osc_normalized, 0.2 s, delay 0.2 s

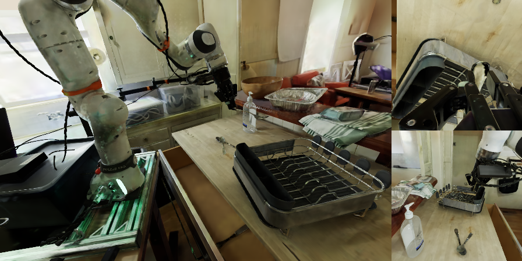R 496 125 285, 24 -28 -93, 81 59 3, 22. Camera 286 -556 514, 5 90 -43, 99 -10 -11

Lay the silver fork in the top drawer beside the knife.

[-0.111, -0.123, -0.002, 0.037, 0.058, 0.024, 1.00]
